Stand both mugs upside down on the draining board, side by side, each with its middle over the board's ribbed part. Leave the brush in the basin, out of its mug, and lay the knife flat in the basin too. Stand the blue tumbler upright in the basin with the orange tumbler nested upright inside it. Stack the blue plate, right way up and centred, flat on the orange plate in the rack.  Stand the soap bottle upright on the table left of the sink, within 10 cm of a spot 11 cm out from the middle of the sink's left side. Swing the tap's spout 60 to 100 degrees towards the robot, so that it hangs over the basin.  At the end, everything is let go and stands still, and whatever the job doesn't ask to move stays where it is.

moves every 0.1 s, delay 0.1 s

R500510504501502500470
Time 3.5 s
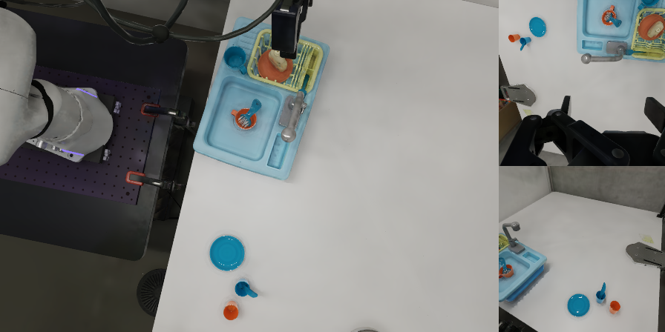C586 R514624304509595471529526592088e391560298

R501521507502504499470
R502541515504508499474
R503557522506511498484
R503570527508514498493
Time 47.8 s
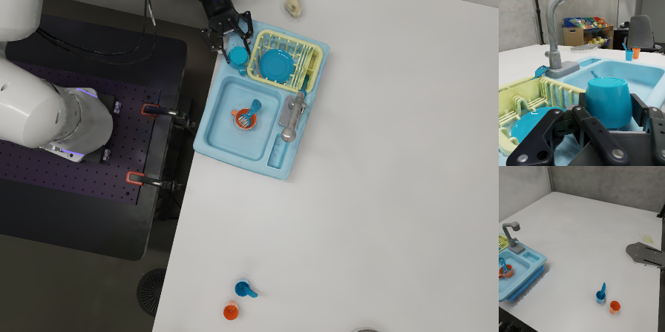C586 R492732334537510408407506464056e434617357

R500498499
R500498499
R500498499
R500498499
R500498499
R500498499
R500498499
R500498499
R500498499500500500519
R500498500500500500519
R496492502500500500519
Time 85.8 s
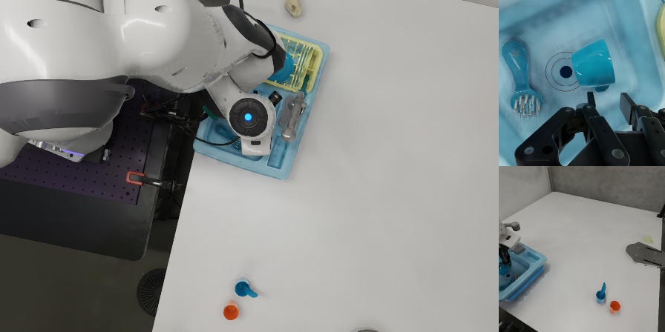C586 R506740302511596524572476565039e449580288

R477467497520534500534
R479476497521534502526
R482484496522534504517
R484489497523533506508
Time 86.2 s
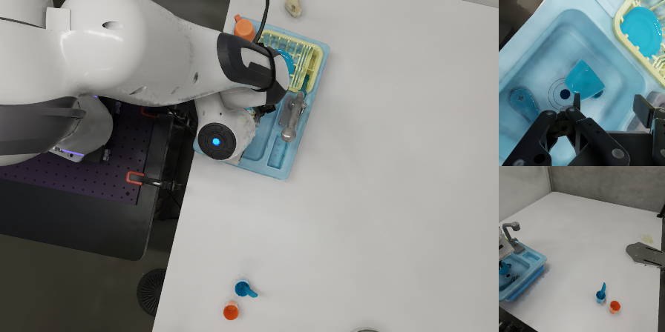C586 R501733302520590539590468528071e442574282

R486493497524533509500
R488495496524533511500
R489498496525533513500
R490501496526532515500
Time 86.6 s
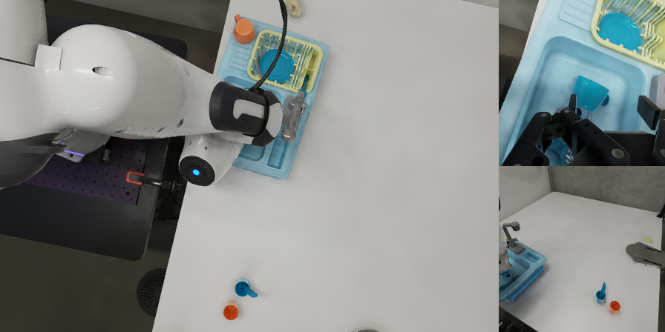C586 R498732303527581553596475489075e440574276

R491504496523529515500
R492505496521525514500
R494504497514517510500
R497501498508510505500
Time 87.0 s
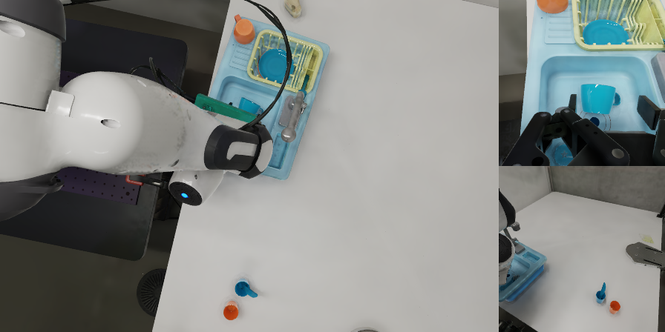C586 R495734302532571563590497457075e441577270

R499499498503505502500
R501497498501503501500
R502496498
R502496497
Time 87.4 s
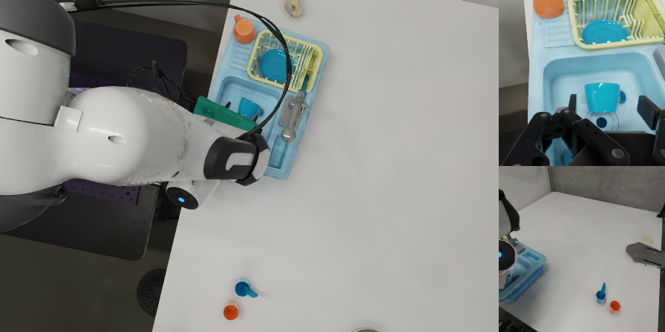C586 R494734302532570564589500455075e442578268

R502496498
R501496498
R501497498
R500497499
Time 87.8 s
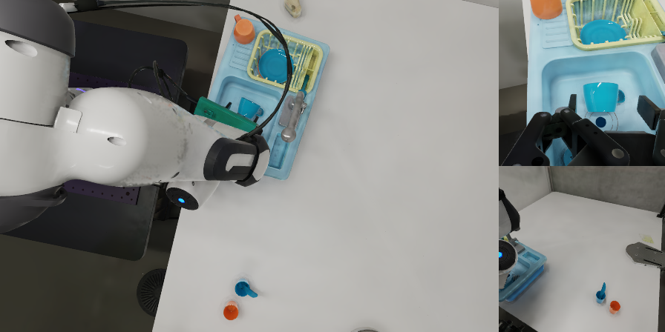C586 R495734302533569564589501454075e442578268

R500497500
R499498500
R498498501
R498499500
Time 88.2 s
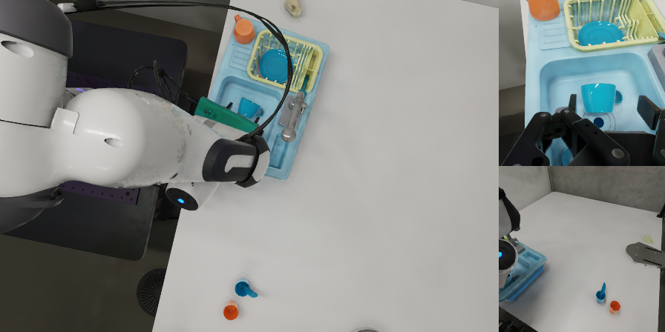C586 R496733301534569564588500453075e441577268

R497500500
R497501500
R497501500
R498501500
